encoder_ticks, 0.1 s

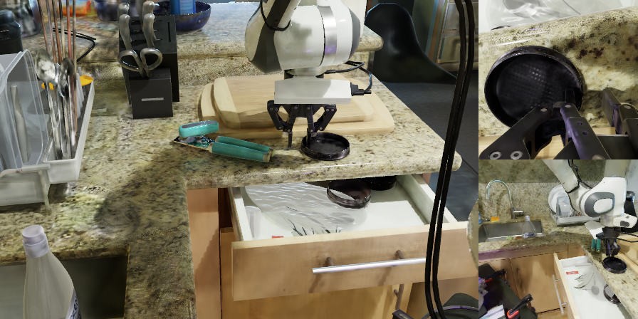R joints -12 27 -16 -115 8 149 12, 564 -304 21, 10 -11 -99, 72 70 0, 30. Camera -43 433 502, 64 -60 -49, -68 -73 0
1909,2355,1870,734,2142,3746,2182,30

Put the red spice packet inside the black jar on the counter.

1932,2269,1861,699,2115,3661,2205,36
